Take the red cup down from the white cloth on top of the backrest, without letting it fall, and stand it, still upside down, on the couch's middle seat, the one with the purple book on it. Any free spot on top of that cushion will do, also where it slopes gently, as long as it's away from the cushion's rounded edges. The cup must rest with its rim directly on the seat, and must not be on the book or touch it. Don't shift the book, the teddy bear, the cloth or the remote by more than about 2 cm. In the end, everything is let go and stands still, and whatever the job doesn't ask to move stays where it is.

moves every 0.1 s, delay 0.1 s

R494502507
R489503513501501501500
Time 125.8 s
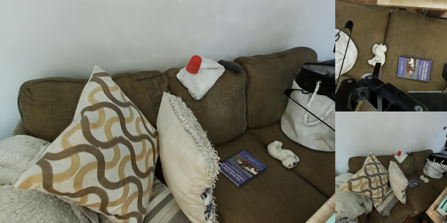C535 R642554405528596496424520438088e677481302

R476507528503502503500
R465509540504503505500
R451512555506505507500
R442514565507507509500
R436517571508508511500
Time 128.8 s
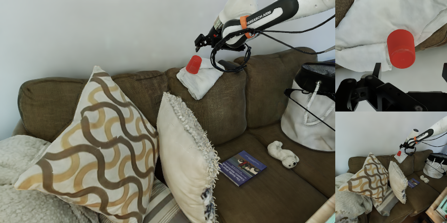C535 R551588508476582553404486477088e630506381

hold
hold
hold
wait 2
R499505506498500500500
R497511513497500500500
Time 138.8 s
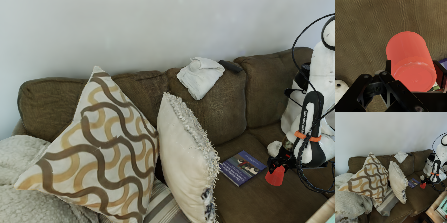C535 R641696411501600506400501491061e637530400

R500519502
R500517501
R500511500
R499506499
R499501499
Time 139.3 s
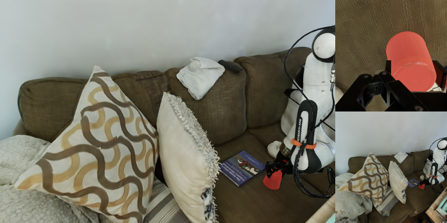C535 R641703411500600507400501491061e636537402

R499498499
R499498499
R499497499
R499498499
R500498498
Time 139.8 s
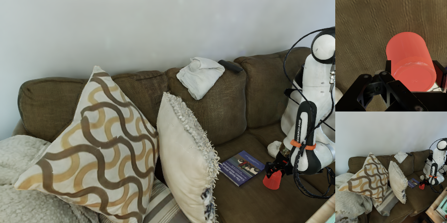C535 R641703412500600508401501490061e636538402

R500498497
R500498497
R500499497
R500499497
R500499498
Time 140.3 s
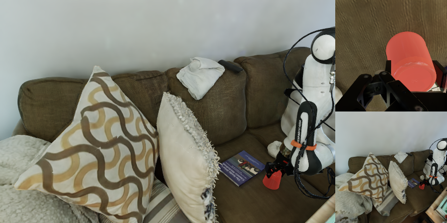C535 R641702411500600508401501489061e636538402

hold
hold
hold
hold
hold
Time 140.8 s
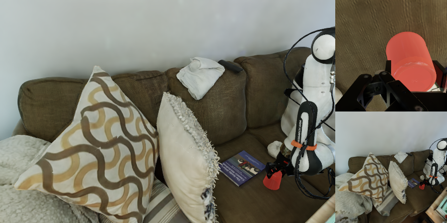C535 R641702411500600508401500489061e636538403

hold
hold
R500499501499500500528
R500499501499500500528
R500499501499500500528
R500499501500500500521
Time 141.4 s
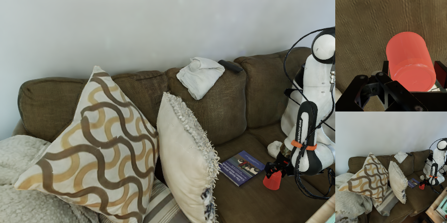C535 R641702411499600508401500489077e637538403

R500499501500500499512
hold
hold
hold
hold
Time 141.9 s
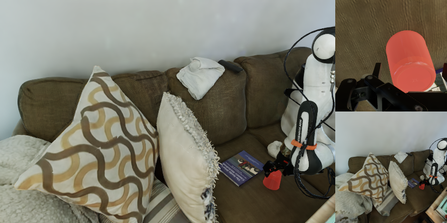C535 R641702411499600508401500489088e637538403

hold
hold
hold
hold
R501491501
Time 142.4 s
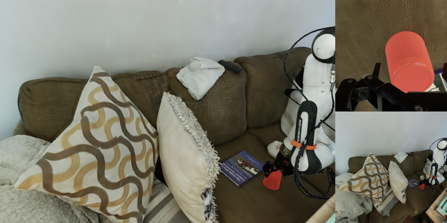C535 R641702411500600508401501489088e636537402

R501482501
R501463502
R501447502
R501435502
R501428501
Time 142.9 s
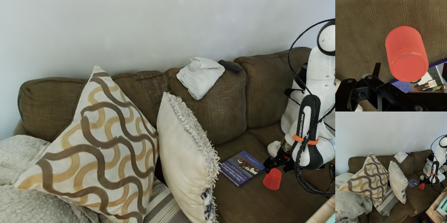C535 R640692412500600508401501490088e637527398

R501437499
R502448498
R502467497
R502482497
R502492499
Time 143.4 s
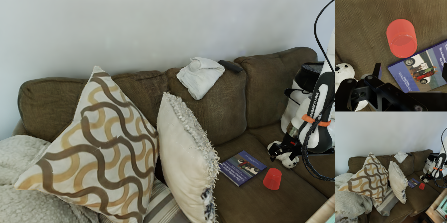C535 R640676413500600508400501490088e641510390

R502498500
R502499502
R502500503
R501499503
R500500503
